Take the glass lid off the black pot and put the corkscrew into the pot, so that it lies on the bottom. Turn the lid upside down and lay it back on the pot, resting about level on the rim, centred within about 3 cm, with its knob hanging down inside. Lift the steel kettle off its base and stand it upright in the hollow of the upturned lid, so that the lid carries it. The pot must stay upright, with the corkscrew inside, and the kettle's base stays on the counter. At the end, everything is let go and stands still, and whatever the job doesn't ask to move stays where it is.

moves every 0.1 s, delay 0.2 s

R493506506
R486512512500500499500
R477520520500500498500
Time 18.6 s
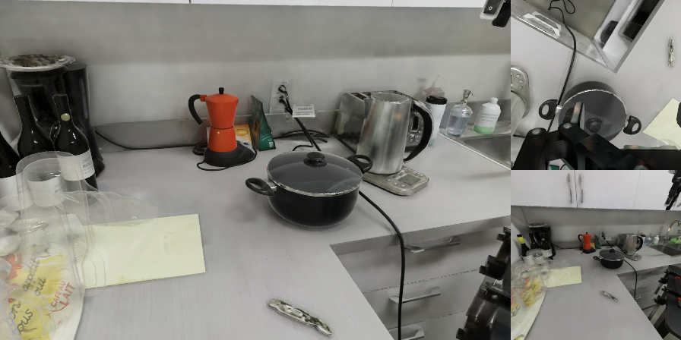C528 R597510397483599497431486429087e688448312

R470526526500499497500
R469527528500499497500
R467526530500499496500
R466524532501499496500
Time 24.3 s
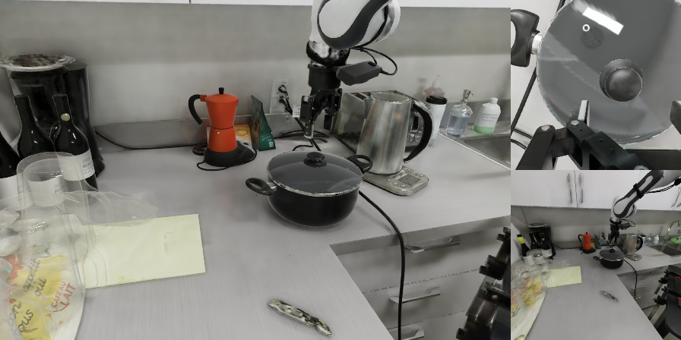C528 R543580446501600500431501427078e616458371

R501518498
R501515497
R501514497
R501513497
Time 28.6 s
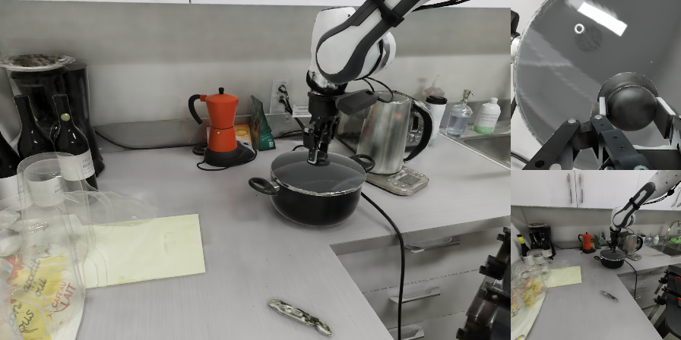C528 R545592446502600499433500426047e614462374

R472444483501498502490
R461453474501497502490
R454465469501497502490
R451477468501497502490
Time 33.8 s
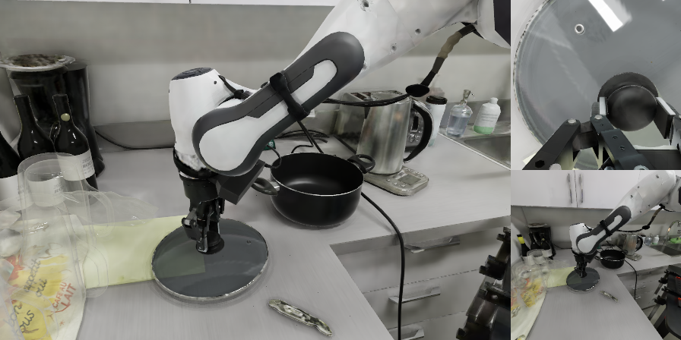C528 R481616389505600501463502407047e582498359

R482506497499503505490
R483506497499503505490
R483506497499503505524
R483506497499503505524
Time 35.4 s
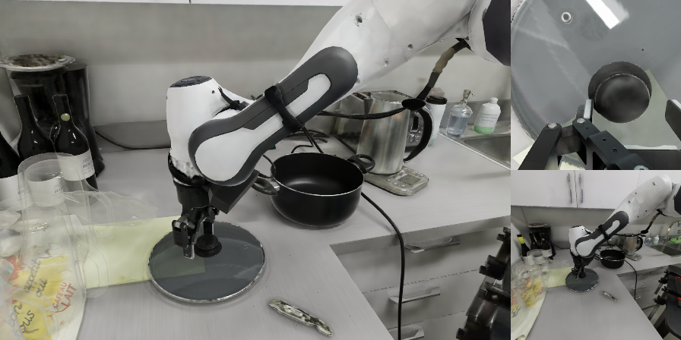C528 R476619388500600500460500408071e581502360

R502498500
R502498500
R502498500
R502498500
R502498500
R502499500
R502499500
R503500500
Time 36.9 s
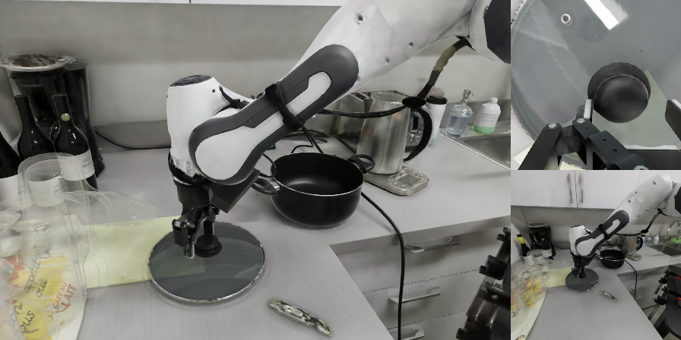C528 R477618388500600500460500408071e581501359

hold
R500490500
R500480500
R504462497
R509449494
R521455485499501499493
R533466476499503499493
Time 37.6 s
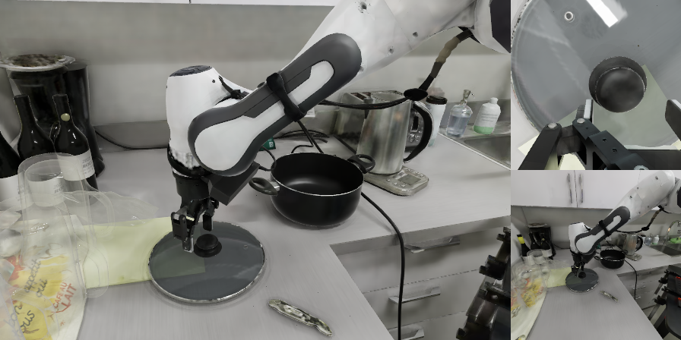C528 R476611388499600501460500408071e583496359

R540480470499504498494
R543491466500505499500
R544496464501506500500
R543498464501506501500
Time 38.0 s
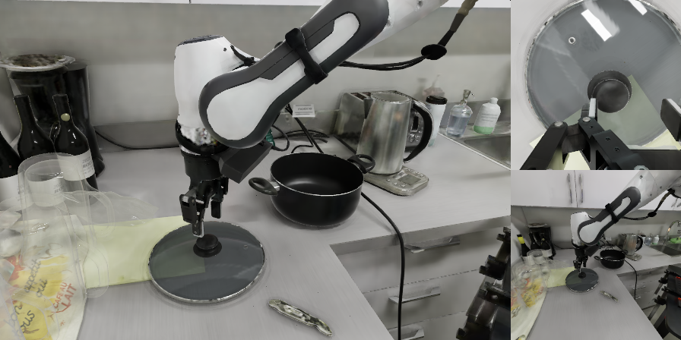C528 R485602383501600499459499409063e587483357

R543497465501506501494
R543496467501507501494
R541495468501507502500
R540494468501507502500
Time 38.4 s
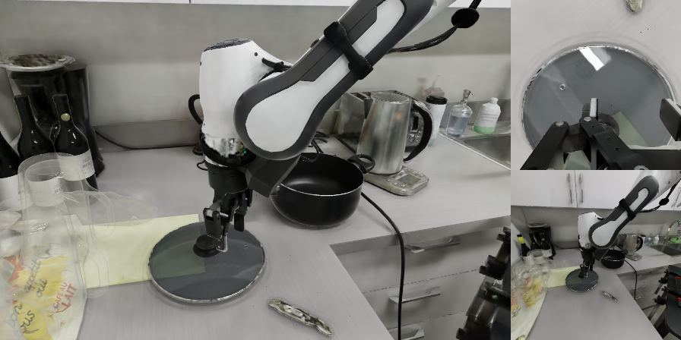C528 R497603373502600499455500410057e593472353

R540494468502507502500
R538494468502507502500
R535493470502506502500
R530493473501505502500
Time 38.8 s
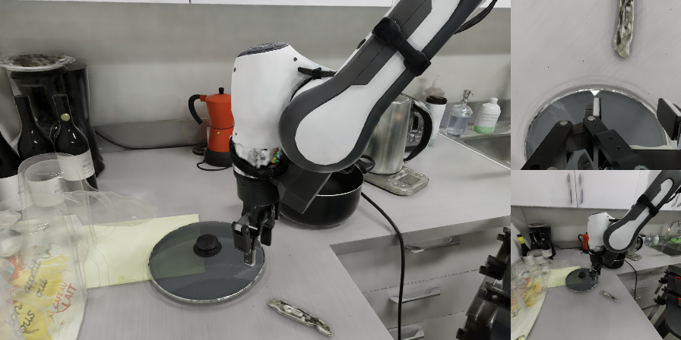C528 R510603364502600499451500413057e599464349

R524494478501505502500
R518494483501505502500
R511495486501504503500
R506496488501504503500
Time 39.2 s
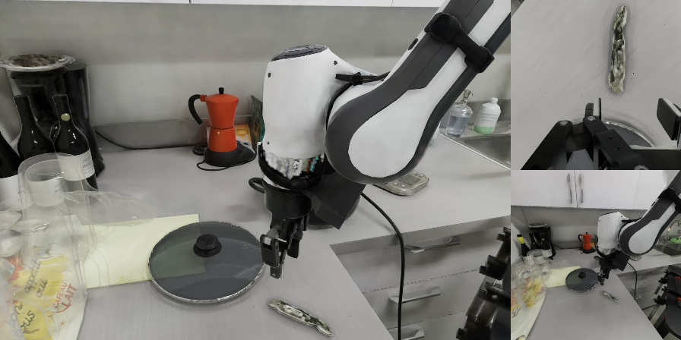C528 R520602357503600499448500415057e604458346

R503496490501503503500
R501497490501503502500
R500497491501503502500
R499496491501503502500
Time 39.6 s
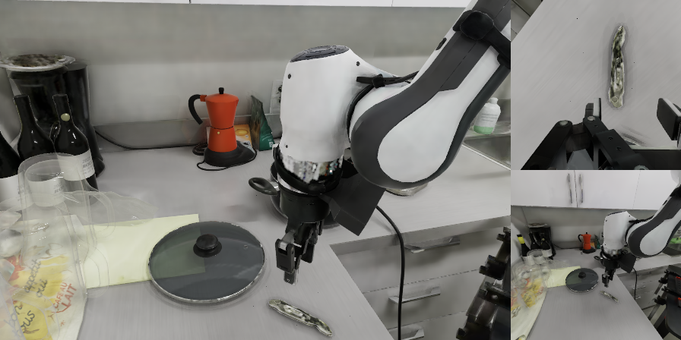C528 R524602354502600499447500415057e607456345

R498496491501503503500
R496496492501503503500
R494497494501502503500
R492497496501502502500
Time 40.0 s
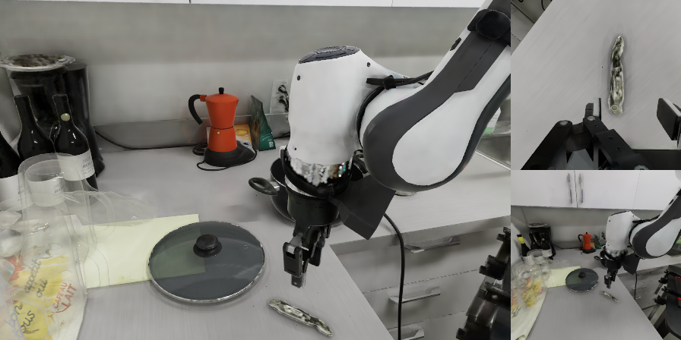C528 R527601353502600499446500416057e608455344

R491497497501502502500
R490497497501502502500
R490498497501502502500
R490498497
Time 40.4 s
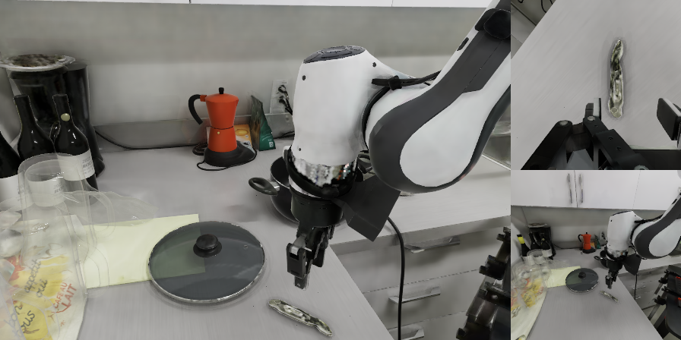C528 R527601352502600499445500416057e608454343

R492499499
R494499501
R495500502
R497501502
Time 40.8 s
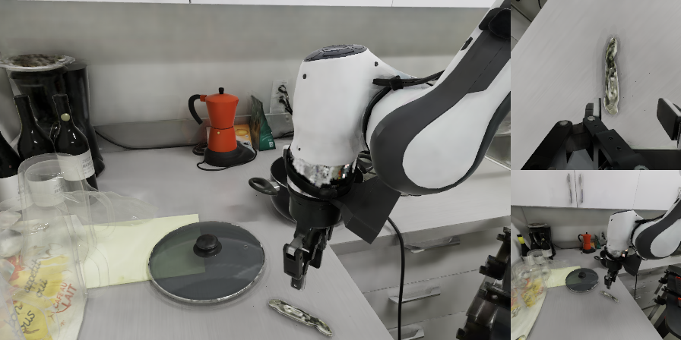C528 R525600351500600499444500417057e608454343

R498502501
R500503501
R500503501
R500503501
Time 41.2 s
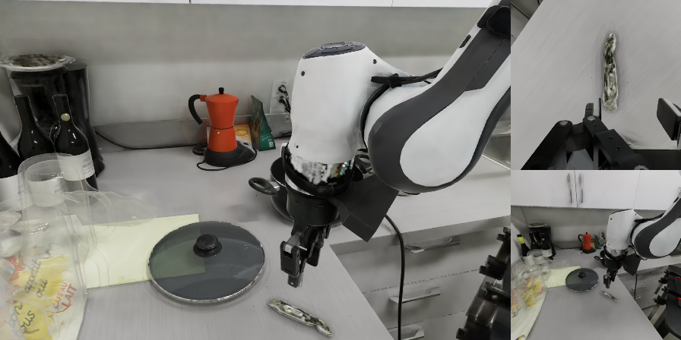C528 R525600351500600500444500417057e608454343

R500503501
R500502501
hold
hold
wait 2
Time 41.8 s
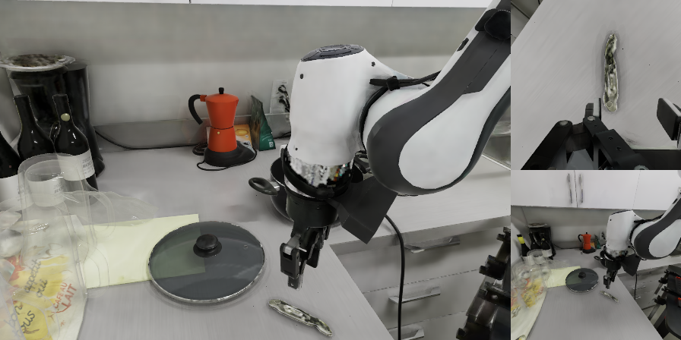C528 R525601351500600500444500417057e607455343

hold
R501509501500499500500
R502519502500498500500
R502533504500497500500
R501544506500495501500
R499540506500495501500
R498539505500495502500
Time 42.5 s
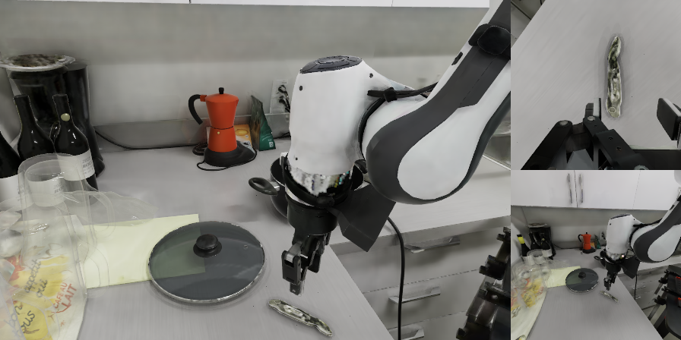C528 R526607352502600500445501416057e604458344

R496534505499495502500
R495530504499496502500
R495521504499496502500
R495518503500497502500
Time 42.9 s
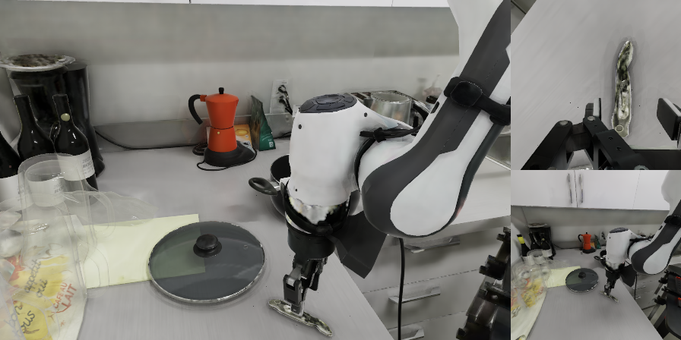C528 R527618353502600500447501415057e598464345

R495515502500497502500
R496513501500497502500
R496512501500497502500
R497511501500497502500
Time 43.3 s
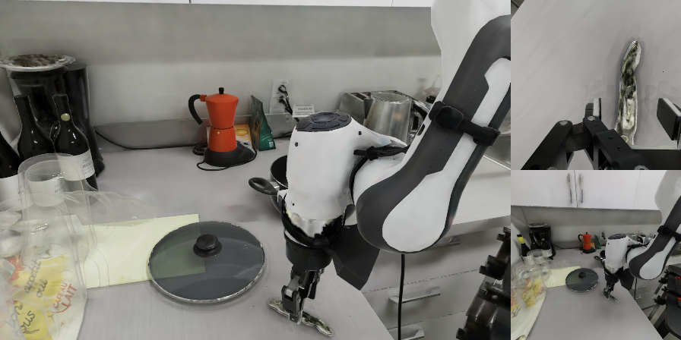C528 R527623354502600500448501415057e595467346

R497509501500498502500
R497508501500498502500
R497509501500498502500
R496508501500498502500
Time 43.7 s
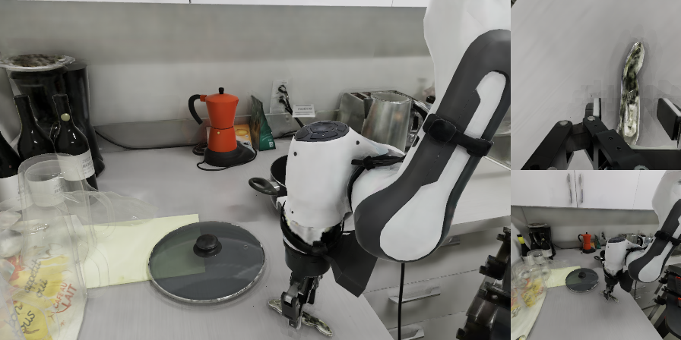C528 R527626354502600500448501415057e593470346

R497506500500498502500
R497503500500498502500
R497501500500498502500
R497500500500498503500
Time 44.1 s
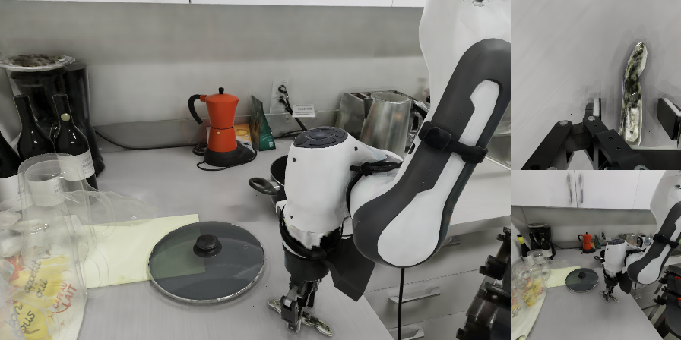C528 R527628354502600500448501415057e592471346

R497500500500498503460
R499500500500498502460
R501500500500498501460
R503501500500499500460
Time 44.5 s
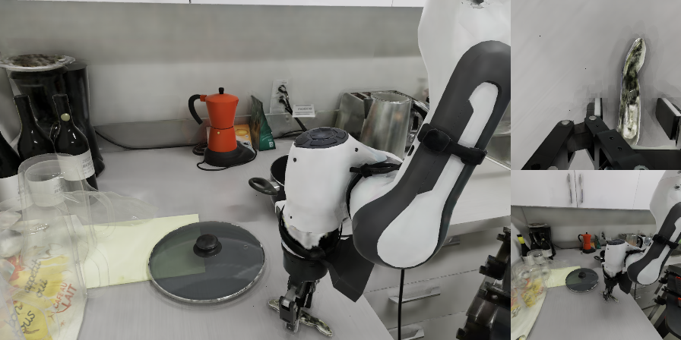C528 R525627354500600500449500414045e592471346

R505502501500499499465
R506503502500500499475
R507503502500500499479
R507503501499500499479
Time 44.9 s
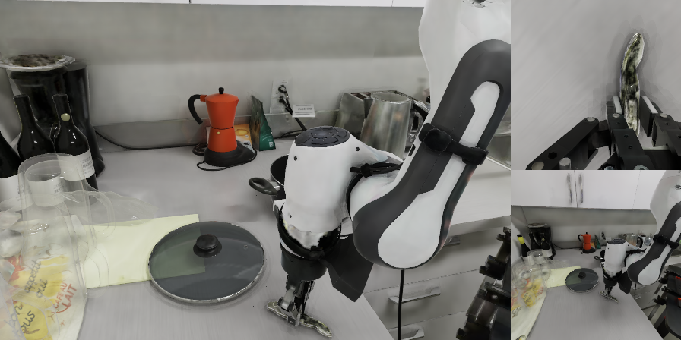C528 R524627353499600501450500413021e592471346

R506503501499500499479
R506503500
R506503500
R506503500
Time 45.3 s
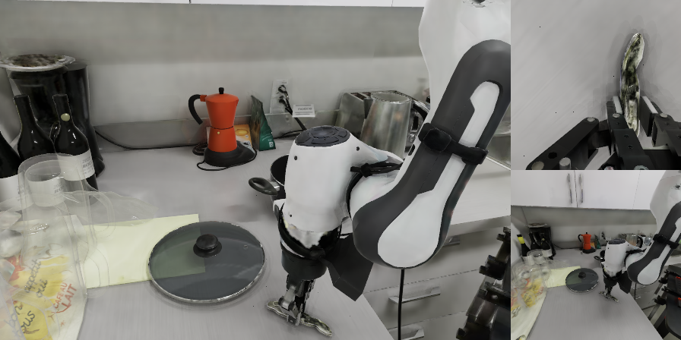C528 R524627354499600501450500413021e592471346

R506503500
R506503500
R506503500
R506503500
R506503500
R506503500
R506503500
R506503500
R506503500
R506503500
R506503500
R506503500
R506503500
R506503500
R506492500
R506481500
R506460501
R504439501
R503420509499499500490
R505410515
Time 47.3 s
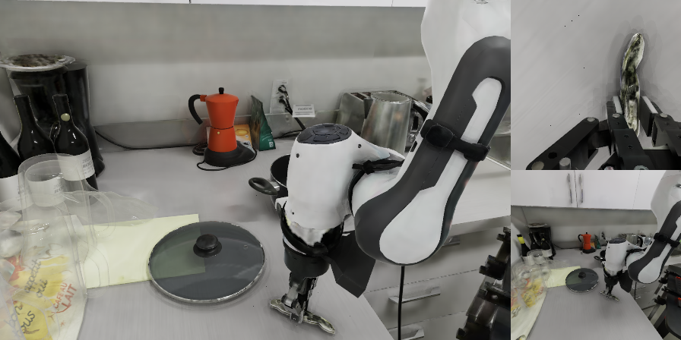C528 R526624355500600501450501413021e595467346

R506428511
R511436522499497500490
R513444531499495500490
R513452538498494500490
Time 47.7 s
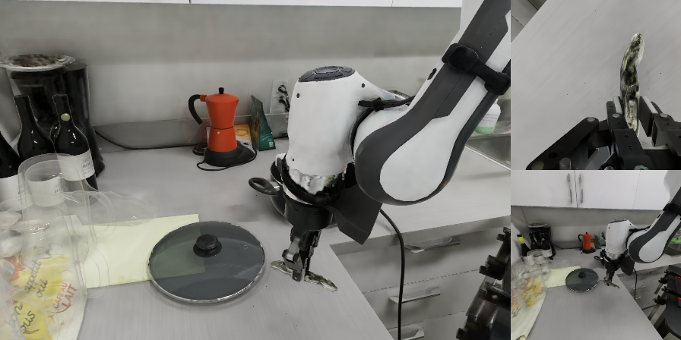C528 R526605362500600502452501412021e605458347

R512457541498494500490
R511462539498494500490
R507470524498495501490
R505474523498495501490
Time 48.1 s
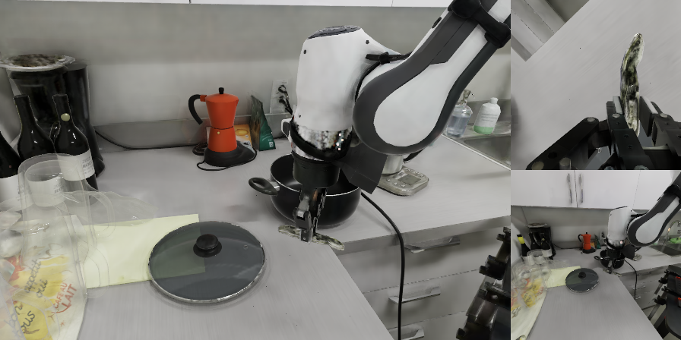C528 R530595376501600501458502409021e613453350

R504477526499495501490
R505477533499495501490
R502479527499496501490
R501479531499496501490
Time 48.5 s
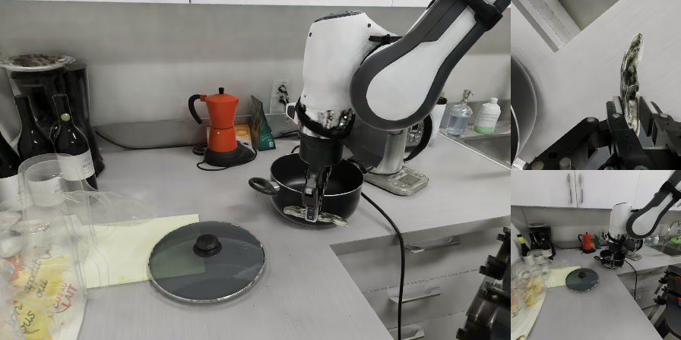C528 R533592386501600501463501407021e616451353

R500480533499495501490
R501480539499494501490
R498482531499496501490
R498484533498496501490
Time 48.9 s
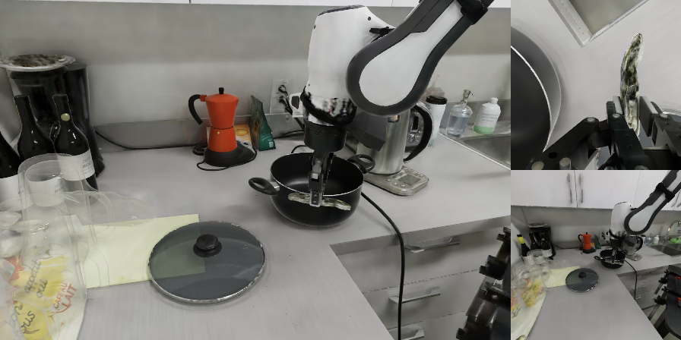C528 R536591396501600501468501405021e617451356

R497485535498495500490
R498486540498494500490
R495488533499496501490
R495490535499496501490
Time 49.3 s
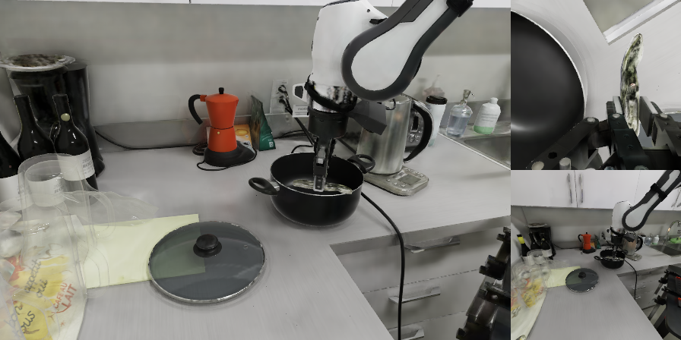C528 R539588407501600501473501404021e618452359

R495490537499495501490
R496489542499495501490
R494489534499496501490
R494489536498496501490
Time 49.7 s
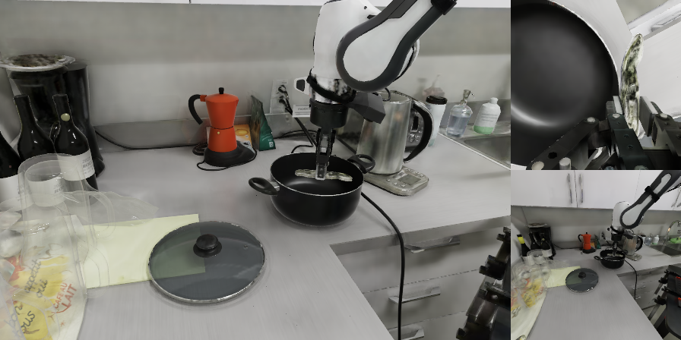C528 R541588419501600501477502403021e618453363

R494489537498496501490
R495488543498495501490
R494489535499496501490
R494491535499497501490
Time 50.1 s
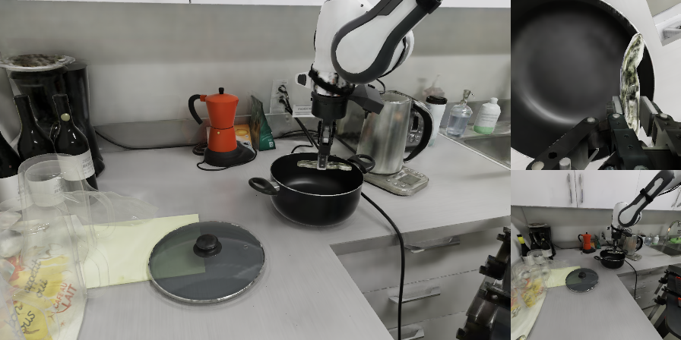C528 R544587430501600501482501402021e618455367

R492492531499497501490
R492492530499497501490
R491492528499497502490
R491492524499498502490
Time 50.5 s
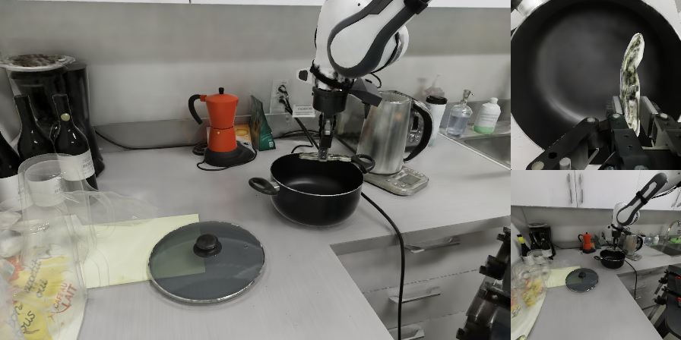C528 R546588439502600501486501401021e617458371

R490495516498498502490
R489497510
R488499506
R487499504499499501490
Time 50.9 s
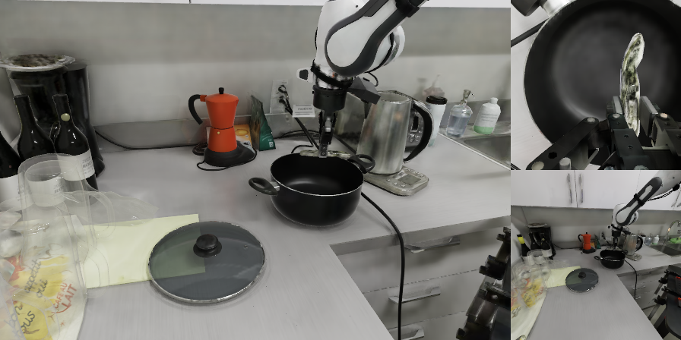C528 R547589445501600501488501401021e617460374

R487499504
R487499504
R487497505500499502490
R487494505
